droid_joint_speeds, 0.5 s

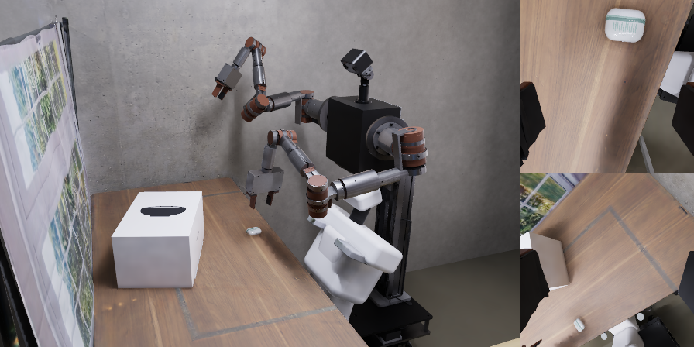R joints -1 104 131 -118 -71 130 -29, 470 -433 516, 57 -3 -82, -55 -76 -35, 72. L joints 10 81 -18 -88 -73 96 -12, 448 86 172, 11 -15 -98, -97 -25 -7, 72. Camera 1037 1672 915, -33 -88 -34, -94 35 0

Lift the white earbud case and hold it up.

[0.00, 0.00, 0.00, 0.00, 0.00, 0.00, 0.00, 0.00, 0.12, 0.26, 0.17, 0.49, 0.03, -0.25, 0.36, 0.00]
